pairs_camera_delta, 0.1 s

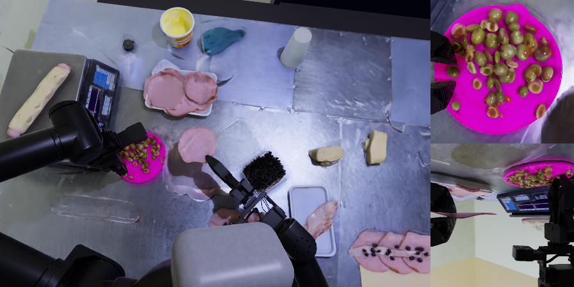R -20 46 905, -70 -69 20, 0 -28 -96, 4. L -306 73 994, 0 27 96, 48 84 -24, 22. Camera 991, 0 -28 -96

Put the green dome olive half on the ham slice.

R: position x=+0 y=+0 z=+0 grip=-4 | L: position x=+0 y=+0 z=+0 rotation rx=+0.0 ry=+0.0 rz=+0.1 grip=-5
